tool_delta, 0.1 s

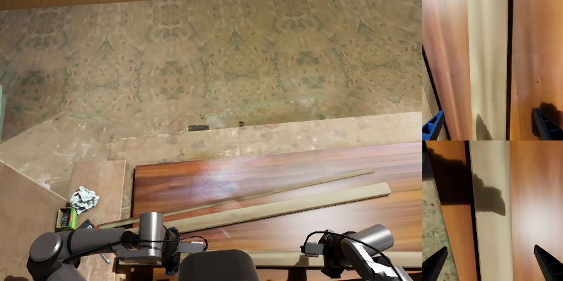R 368 1104 107, -12 99 -3, 5 3 100, 86. L -132 1105 115, 20 98 -4, 1 -4 -100, 86. Camera 1253, -1 89 45, 100 2 0

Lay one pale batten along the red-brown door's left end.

R496493502503498499499 L502503501499498503499
